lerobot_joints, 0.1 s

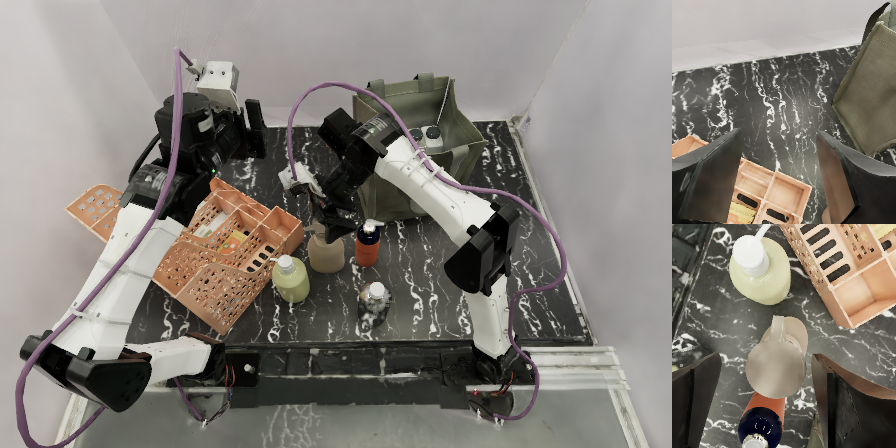R joints 42 120 127 -81 -44 -62, 252 57 215, -32 64 -70, 92 39 -6, 73. L joints -20 73 85 -28 -7 -6, 372 184 371, 94 -21 -26, -21 -98 5, 57. Camera -125 10 846, 51 2 -86, 0 -100 -2
{"right_j1.pos": 42.4, "right_j2.pos": 119.7, "right_j3.pos": 127.3, "right_j4.pos": -81.2, "right_j5.pos": -43.8, "right_j6.pos": -62.2, "right_grip.pos": 81, "left_j1.pos": -19.6, "left_j2.pos": 72.7, "left_j3.pos": 84.6, "left_j4.pos": -27.6, "left_j5.pos": -6.7, "left_j6.pos": -5.8, "left_grip.pos": 64}

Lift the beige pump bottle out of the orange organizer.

{"right_j1.pos": 42.9, "right_j2.pos": 114.9, "right_j3.pos": 113.0, "right_j4.pos": -68.2, "right_j5.pos": -40.3, "right_j6.pos": -60.1, "right_grip.pos": 81, "left_j1.pos": -19.6, "left_j2.pos": 72.7, "left_j3.pos": 84.6, "left_j4.pos": -27.6, "left_j5.pos": -6.7, "left_j6.pos": -5.8, "left_grip.pos": 64}
